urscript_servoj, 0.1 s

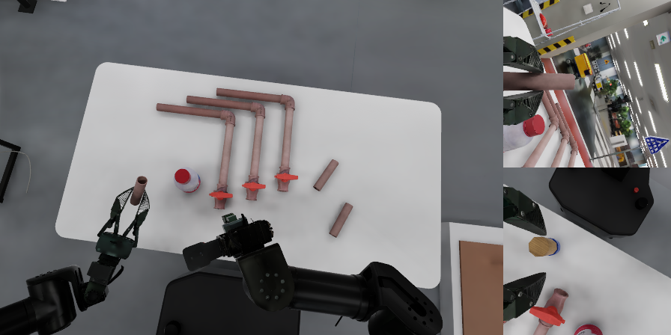R joints -59 -28 83 -122 26 60 84, 340 7 114, -2 17 -98, 88 48 7, 57. L joints -14 78 -72 -117 26 -25 54, 418 262 180, 98 -17 -6, -18 -93 -33, 25. Camera 358 -42 964, 20 3 -98, 14 -99 0
servoj([-1.0360, -0.4960, 1.4466, -2.1350, 0.4602, 1.0481, 1.4669]) # right
rq_move(105) # right
servoj([-0.2422, 1.3576, -1.2498, -2.0501, 0.4512, -0.4423, 0.9464]) # left
rq_move(188) # left

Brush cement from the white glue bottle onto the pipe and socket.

servoj([-0.9376, -0.5246, 1.2971, -2.1440, 0.3812, 1.0368, 1.3672]) # right
rq_move(90) # right
rq_move(255) # left
